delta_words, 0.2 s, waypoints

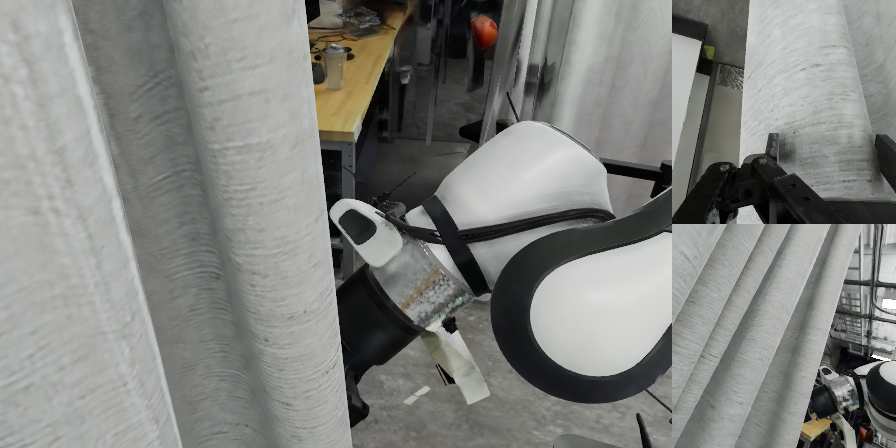R -66 398 336, -70 70 -13, 20 1 -98, 70. Camera 736, 0 51 86, 100 0 0

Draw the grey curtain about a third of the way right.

R cw 1 tipright 1 close 36
